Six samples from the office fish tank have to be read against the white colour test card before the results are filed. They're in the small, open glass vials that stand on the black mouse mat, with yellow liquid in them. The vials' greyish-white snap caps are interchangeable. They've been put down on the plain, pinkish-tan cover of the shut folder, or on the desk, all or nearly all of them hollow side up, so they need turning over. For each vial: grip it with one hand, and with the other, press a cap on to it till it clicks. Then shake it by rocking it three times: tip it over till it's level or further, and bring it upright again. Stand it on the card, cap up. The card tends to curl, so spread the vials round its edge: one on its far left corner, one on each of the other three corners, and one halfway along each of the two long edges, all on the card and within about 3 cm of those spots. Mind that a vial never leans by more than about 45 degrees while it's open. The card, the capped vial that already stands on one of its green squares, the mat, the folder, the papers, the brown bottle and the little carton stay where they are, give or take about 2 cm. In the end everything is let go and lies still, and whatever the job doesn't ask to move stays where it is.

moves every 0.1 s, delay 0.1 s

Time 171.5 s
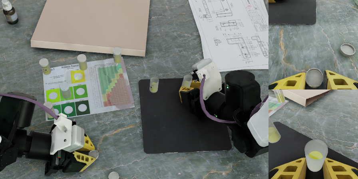C556 R538674366449544573582499557020 L485674321589546505507499400022

R500489500 L504454512497500499490
R500487500 L503453509494500500490
R500488499499499500490 L502458504486500501490
R501490498499498500490 L501459502481500500490
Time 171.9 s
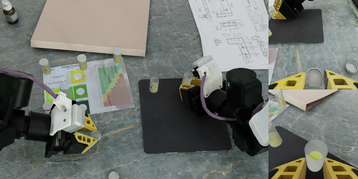C556 R538671367449543574582499557020 L487660327590544507507503400022

R501492497 L502459502479500499490
R501483498499495502490 L503455503476500497490
R499473497501493504490 L504451505473500496490
R495460497503488507490 L504451509470499495490
